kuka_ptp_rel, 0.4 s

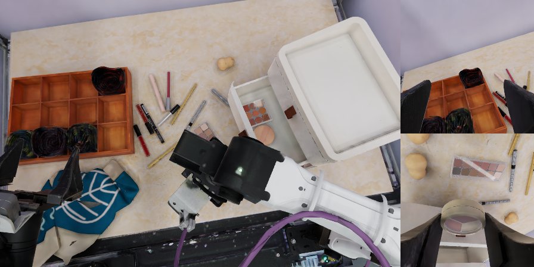R joints 55 98 90 -73 2 -74, 227 -52 173, 9 12 -99, 77 62 15, 49. L joints 1 28 29 8 19 6, 276 263 318, 94 -30 13, -29 -95 -15, 89. Camera 157 6 764, 23 -4 -97, -16 -99 0

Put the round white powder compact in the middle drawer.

R: PTP_REL {A1 -17.24, A2 2.76, A3 8.58, A4 -5.51, A5 -0.46, A6 -2.79}
R: GRIP(29.9)
